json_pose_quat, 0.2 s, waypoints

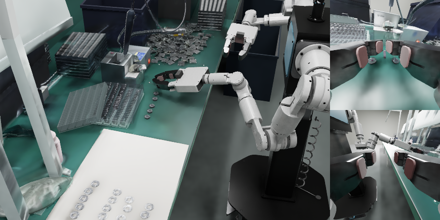R 319 -300 132, 17 97 -14, 98 -18 0, 69. L 696 -93 60, 91 -28 -30, -26 -96 11, 18. Base. Camera 309 1676 1165, 15 -80 -58, -98 -19 0
{"right": {"position": [0.319, -0.300, 0.132], "rotation": [0.421, -0.580, -0.484, -0.501], "gripper": 0.069}, "left": {"position": [0.696, -0.093, 0.060], "rotation": [0.123, 0.803, -0.072, 0.579], "gripper": 0.018}, "base": [0.000, 0.000, 0.000]}

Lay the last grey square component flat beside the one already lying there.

{"right": {"position": [0.319, -0.299, 0.132]}, "left": {"position": [0.696, -0.095, 0.056], "rotation": [0.124, 0.803, -0.071, 0.578]}, "base": [0.000, 0.000, -0.001]}
